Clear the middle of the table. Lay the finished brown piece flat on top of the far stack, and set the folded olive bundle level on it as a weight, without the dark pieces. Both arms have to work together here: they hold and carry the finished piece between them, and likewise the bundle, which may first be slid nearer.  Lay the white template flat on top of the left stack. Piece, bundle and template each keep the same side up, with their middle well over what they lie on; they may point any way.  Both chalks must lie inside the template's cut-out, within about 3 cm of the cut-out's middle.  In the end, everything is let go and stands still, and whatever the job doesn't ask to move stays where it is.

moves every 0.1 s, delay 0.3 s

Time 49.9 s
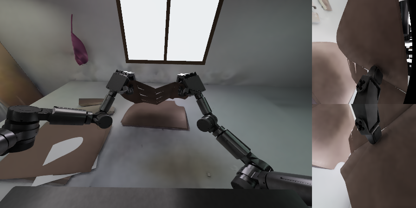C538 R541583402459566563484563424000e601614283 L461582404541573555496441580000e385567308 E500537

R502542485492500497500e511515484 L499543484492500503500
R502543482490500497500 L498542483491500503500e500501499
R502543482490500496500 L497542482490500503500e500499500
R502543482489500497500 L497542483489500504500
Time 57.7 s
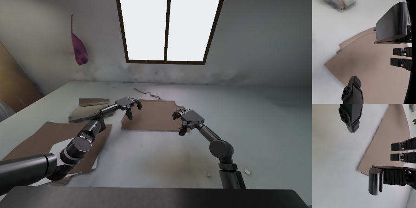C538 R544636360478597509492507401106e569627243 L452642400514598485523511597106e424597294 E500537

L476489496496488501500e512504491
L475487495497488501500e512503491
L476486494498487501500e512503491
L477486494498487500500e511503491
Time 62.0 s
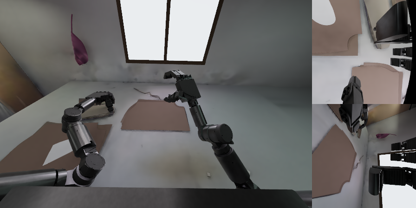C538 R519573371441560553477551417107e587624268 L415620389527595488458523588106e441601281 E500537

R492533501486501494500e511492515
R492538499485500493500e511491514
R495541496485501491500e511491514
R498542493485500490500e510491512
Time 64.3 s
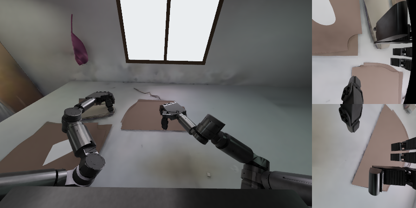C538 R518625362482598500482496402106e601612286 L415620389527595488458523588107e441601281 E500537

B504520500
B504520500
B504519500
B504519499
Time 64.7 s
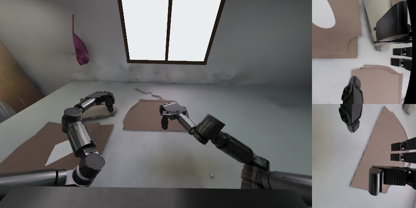C538 R518625362482598499482496402106e601612286 L415620389527595488458523588107e441601281 E500537

B504519499
B504520499
B504520500
B504520500
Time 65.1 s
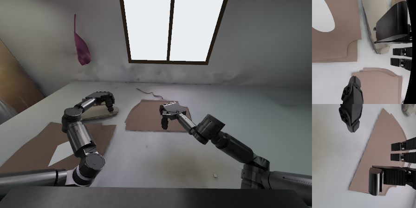C538 R518625362482598499482496402106e601612286 L415620389527595488458523588107e441601281 E500537

B503520500
B503519499
B503519499
B504519500
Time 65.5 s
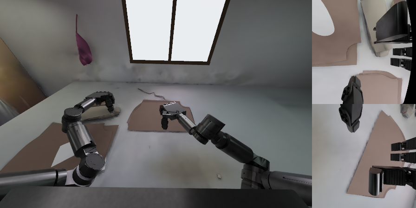C538 R518625362482598499482496402107e601612286 L415620389527595488458523588107e441601281 E500537

B504520500
B504520499
B504520499
B504520499
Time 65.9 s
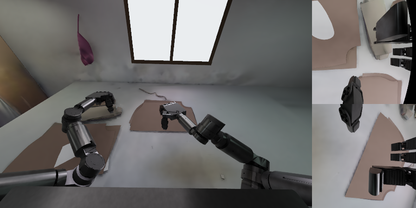C538 R518625362482598499482496402107e601612286 L415620389527595488458523588107e441601281 E500537

B504520499
B504520499
B504519499
B504519499
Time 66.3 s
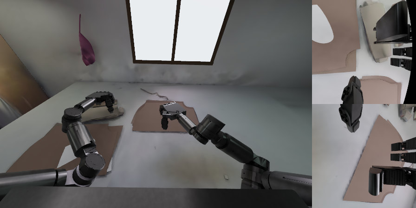C538 R518625362482598499482496402107e601612286 L415620389527595488458523588107e441601281 E500537

B504519499
B504520499
B503515499
B502510500
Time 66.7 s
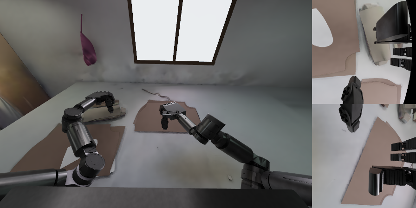C538 R518625362482598499482496402107e601612286 L415620389527595488458523588107e441601281 E500537

B502505500
hold
hold
hold
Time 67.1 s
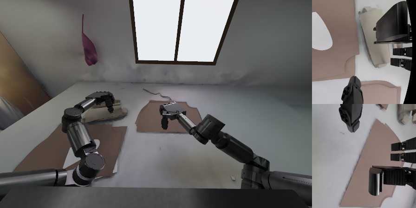C538 R518625362482598499482496402107e601612286 L415620389527595488458523588107e440601281 E500537

L487508516501500501506
L475517531502500503506
L470518535503499504508
L470519535502499504506
L471518535502500504507
L470517536503500504506
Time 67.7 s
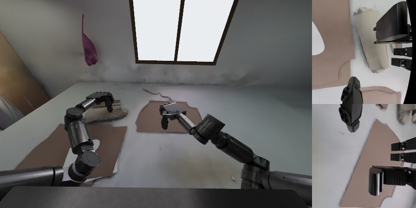C538 R518625362482598499482496402107e601612286 L409625398525596489458521588112e432603285 E500537

L482509520
L494500504
hold
hold
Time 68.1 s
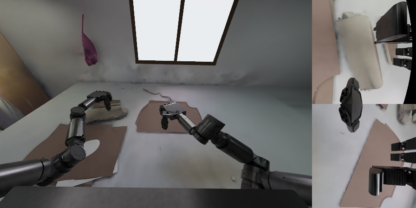C538 R518625362482598499482496402107e601612286 L397633412518598492457515589120e415604292 E500537

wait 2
L497517497
L494533494500499500500
L495533495
L497527497
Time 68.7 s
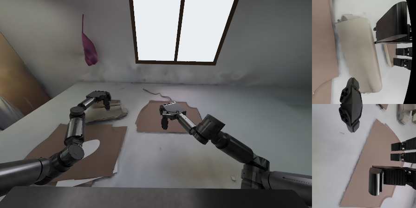C538 R518625362482598499482496402107e601612286 L397633413518598493457514589120e413605292 E500537

L499523499
L500522500
L500522500
L501521500
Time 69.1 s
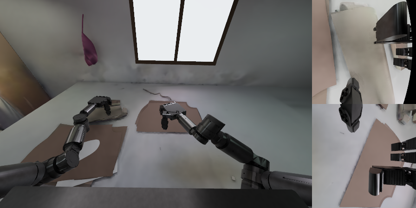C538 R518625362482598499482496402107e601612286 L395644411518598493456514589120e408609289 E500537

L501511500500499498479
L500505498500500499478
L500513492497501504508
L499504496
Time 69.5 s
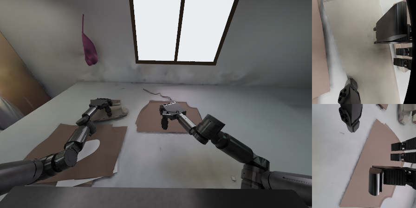C538 R518625362482598499482496402107e601612286 L396650413522597496456513589113e406608290 E500537

L498505497
L499504498
L499503499499500501479
L499503499499500501479
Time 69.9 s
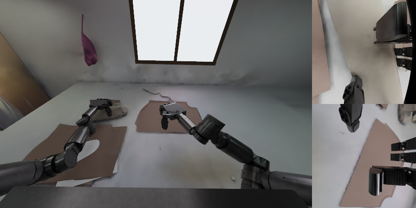C538 R518625362482598499482496402107e601612286 L396651412522597496456514589101e406609289 E500537

L500507497499501503500
L498506497499501504500
L499503499
L498503499
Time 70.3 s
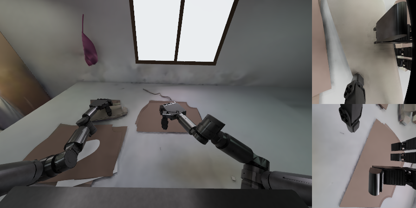C538 R518625362482598499482496402107e601612286 L396651412523597495456514589094e406609289 E500537

L499503499
L499503498499500501481
L499503499499500501481
L498503499499500502481
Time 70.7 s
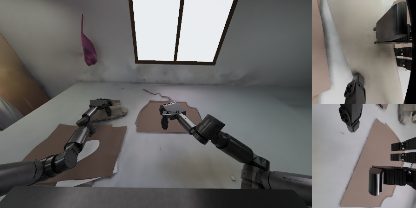C538 R518625362482598499482496402107e601612286 L396651412521598496456514589090e406609289 E500537

L499503499 B501502506
L499503498 B501502506
L500503498 B501502507
L500504499 B501502507
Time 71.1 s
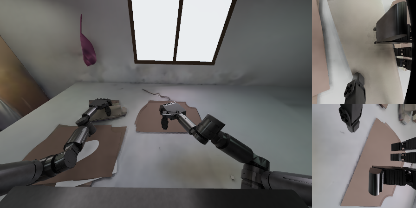C538 R518625362482598499482496402107e601612286 L395651412520598495455514589090e405609289 E500537

L502505498499501502484 B501502507
L500502499500500500484 B501502505
L499503499500500500485
L499503499
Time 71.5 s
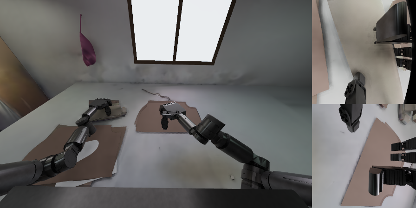C538 R518625362482598499482496402107e601612286 L395651412520598495455514589086e406609289 E500537

L499503498
L500503498
L500503499
L499503499
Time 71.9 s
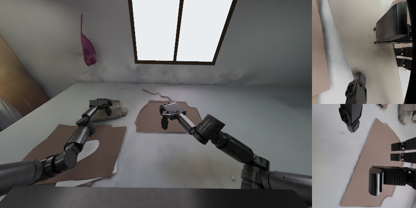C538 R518625362482598499482496402107e601612286 L395651412521598496456513589085e406609289 E500537

L499503499
L499503499
L499503499
L499503499
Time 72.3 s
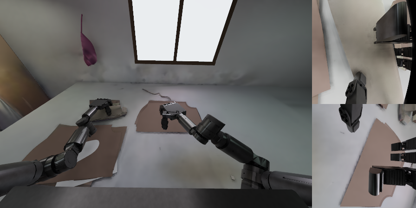C538 R518625362482598499482496402107e601612286 L396651412521598496456513589085e406609289 E500537

L499503499
L499498499499500501514
L500493498499500501506
L498492498499500502535
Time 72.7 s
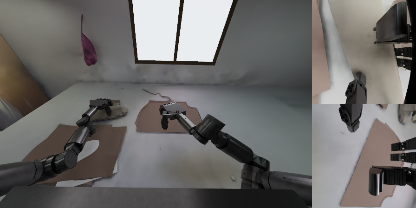C538 R518625362482598499482496402107e601612286 L396651412521598496456513589085e406609289 E500537

L498492498499500502516
L499492497500500502518
L500493495500501501513
L501493494500501500518
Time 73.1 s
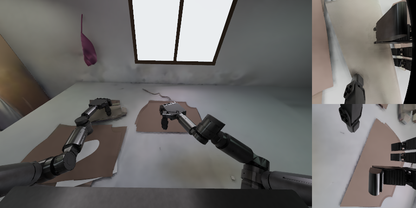C538 R518625362482598499482496402107e601612286 L395649411520598494455515588095e405610288 E500537

L501493494500500501514
L501497496500500501505
hold
hold
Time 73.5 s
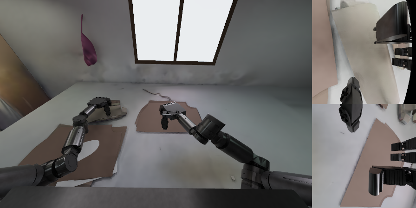C538 R518625362482598499482496402107e601612286 L395645409519598494456514589118e407612287 E500537

hold
hold
L500506501
L499512502
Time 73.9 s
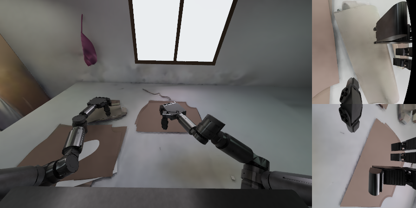C538 R518625362482598499482496402107e601612286 L396645408519598494456514589120e408612286 E500537

L500515502
L500515501
L500514500
L500514500
L501508500
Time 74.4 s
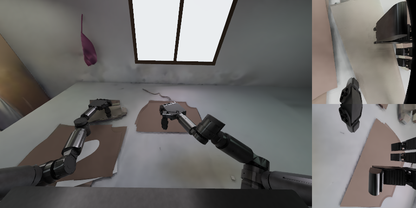C538 R518625362482598499482496402107e601612286 L396650409518598494456514589122e405613286 E500537

L502502500
hold
hold
hold
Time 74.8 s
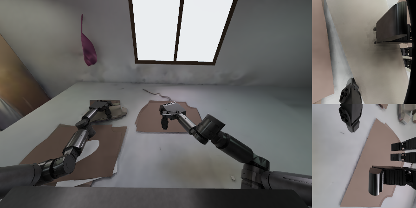C538 R518625362482598499482496402107e601612286 L395654409519598494456514589124e404612286 E500537

L499500500500500500480
L500500500500500500480
L500501500500500500480
L500501500500500500481
L500500500500500500460
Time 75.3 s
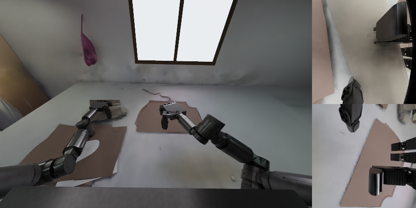C538 R518625362482598499482496402107e601612286 L395654409519598494456514589112e405612286 E500537

L500500500500500500460
L500500500500500500460
hold
hold
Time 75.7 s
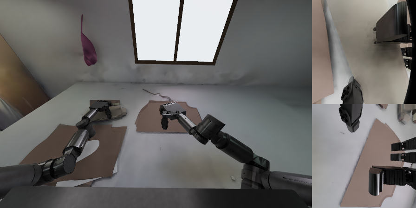C538 R518625362482598499482496402107e601612286 L395654409519598494456514589112e404612286 E500537

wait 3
L500496499501500497490
L500491498503500495490
L500490497504501495490
Re492510490 L501490497504501494490
Re490512488 L503490498503501494490
R498501498 L506491497503501494490
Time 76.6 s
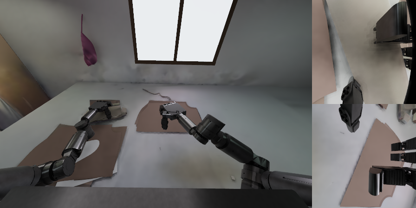C538 R518625362482598499482496402107e601612286 L396653408523597496457514589111e404614285 E500537

L515494497502503497490
L524497497501505499490
L530499496501507499490
Re492509490 L533500496500507499490
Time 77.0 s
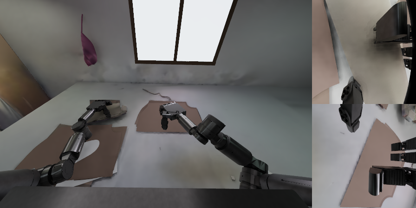C538 R518625362482598499482496402107e599615284 L397649407531595500460513590111e404616282 E500537

Re491509490 L534500497500507500490
L533499497500507500490
L534499496500507500490
L534499496500507500490
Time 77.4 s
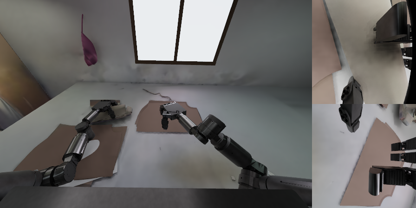C538 R519625362483599500482497402107e598616282 L408649405532595498467513594111e406617281 E500537

L534499497500507499490
L533499497501507500490
R500500501e493504494 L534499496500507500490
R500500502e492504494 L534499495500508499490
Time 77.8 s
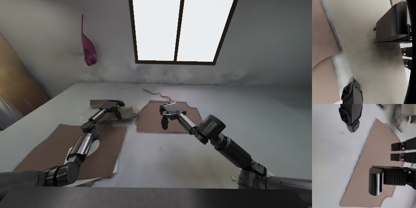C538 R519625362483598499482496402107e597617282 L425649403531595494479513597111e410616281 E500537

R498501503499501500500 L533499494500508500490
R498501506499502500500 L533499493500507500490
R497500508499503500505 L532499492500506500490
R496501510499503499505 L532500490500506499490
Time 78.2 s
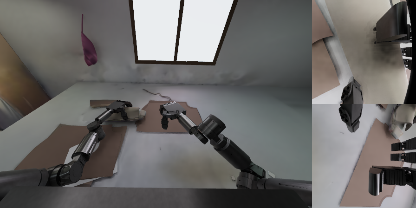C538 R518625362482598499482496402107e595617280 L440649401530595490490513599111e414614281 E500537

R496501511499503499506 L532500489500507499490
R496501512499504499500 L532499488500507499490
R495501513499504499505 L532499488500507500490
R494501512499504500500 L532500488500507500490
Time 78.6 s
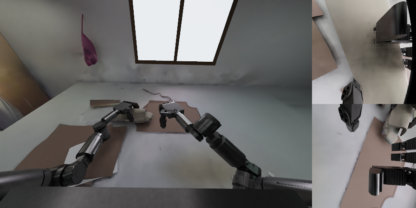C538 R517626366483599498478494403111e591616281 L454649398529595487500513599111e418614281 E500537

R495501512499504500505 L532500488500507500490
R495501512499504499505 L532499488500506500490
R496504509499503499500 L525501491500505501490
R497508506 L519504493500504503490
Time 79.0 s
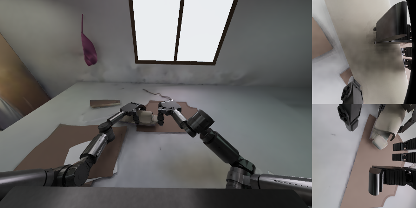C538 R515626370483599497473493404115e586614283 L466649393528595485509513599111e422613280 E500537

R499513503 L511507497500502505490
R500516501 L505510499500501507490
R500516500 L504510500500500507490
R501517499 L504510500500500507490
